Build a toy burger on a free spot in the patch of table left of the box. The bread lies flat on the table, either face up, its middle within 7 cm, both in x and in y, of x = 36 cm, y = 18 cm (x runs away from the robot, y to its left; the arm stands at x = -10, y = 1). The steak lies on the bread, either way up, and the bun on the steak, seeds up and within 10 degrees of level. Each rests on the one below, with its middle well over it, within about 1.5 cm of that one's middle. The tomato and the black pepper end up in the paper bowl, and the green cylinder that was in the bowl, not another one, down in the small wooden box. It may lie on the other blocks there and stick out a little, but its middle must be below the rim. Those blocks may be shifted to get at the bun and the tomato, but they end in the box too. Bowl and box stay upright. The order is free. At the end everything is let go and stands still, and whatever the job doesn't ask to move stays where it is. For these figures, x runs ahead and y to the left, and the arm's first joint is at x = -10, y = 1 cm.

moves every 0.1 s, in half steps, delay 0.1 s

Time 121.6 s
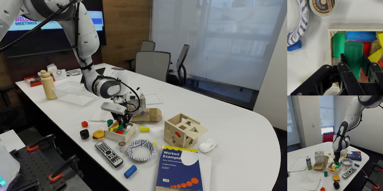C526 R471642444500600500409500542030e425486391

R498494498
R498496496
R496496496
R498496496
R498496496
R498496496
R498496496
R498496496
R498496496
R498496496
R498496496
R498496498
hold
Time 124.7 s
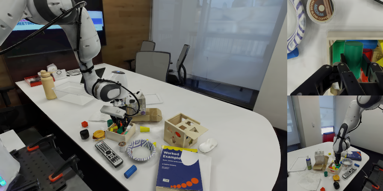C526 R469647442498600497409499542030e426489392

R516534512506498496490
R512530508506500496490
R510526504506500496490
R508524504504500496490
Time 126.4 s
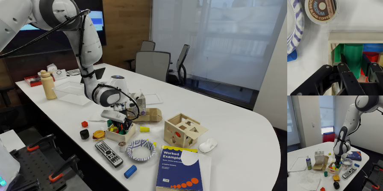C526 R470652442500600500409500542030e428494394

hold
hold
hold
hold
R498500498500500500514
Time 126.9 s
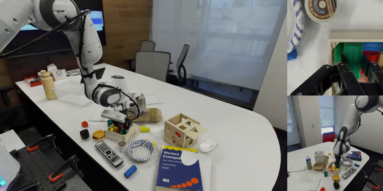C526 R470652442500600500409500542030e428494394

R498500498500500500508
R498500498500500500508
hold
hold
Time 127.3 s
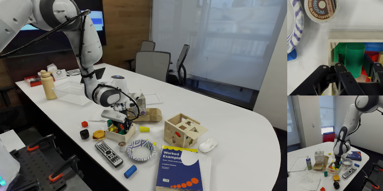C526 R470652442500600500409500541037e428494394

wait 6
R498488496
R496478494
R494450492
R492420490
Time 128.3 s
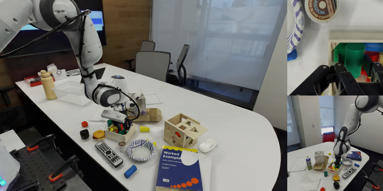C526 R470652442500600500409500541037e428492393

R488408498502508506500
R482408504504514512500
R470436526514538526500
R460464546522558536500
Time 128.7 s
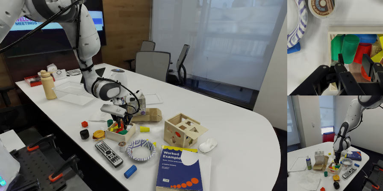C526 R470643444498600502410497544037e428487390

R462488546520558536500
R470500538516550532500
R482504528508534522500
R486506522504522514500
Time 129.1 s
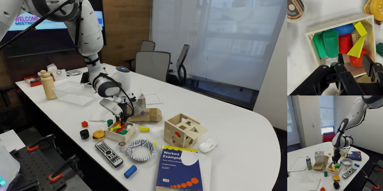C526 R466639449486598514424480562037e432485383

R490506516500514510500
R490506514500510506500
R492504512500508506500
R494504510500508506500
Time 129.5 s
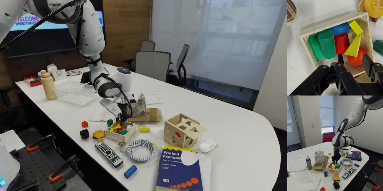C526 R465639450484597516427477565037e434486382

R496504508500506504500
R498504506
R498502504
hold
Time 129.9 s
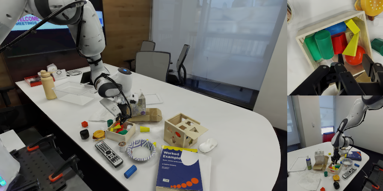C526 R465640451482597517430475567037e434487383

hold
hold
hold
hold
hold
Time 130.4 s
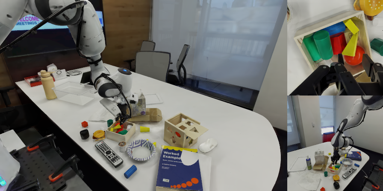C526 R464640452482597517430475567037e434487383

hold
R502500496
R504500496
R504504498500500502500
R502510500
R502514502502500504500
R502520504
R500524506
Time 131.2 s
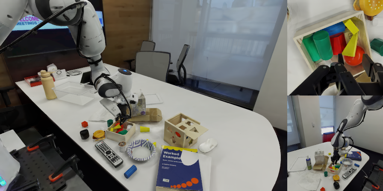C526 R464641452481597517431475568037e435488383

R500524508
R500524508
R500524510
R500524512
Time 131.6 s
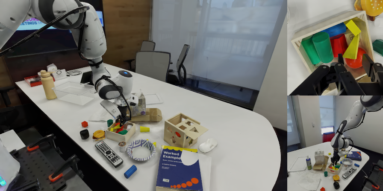C526 R464643452481597517431474568037e435490384

R500524512
R500524514
R500520512
R498518508
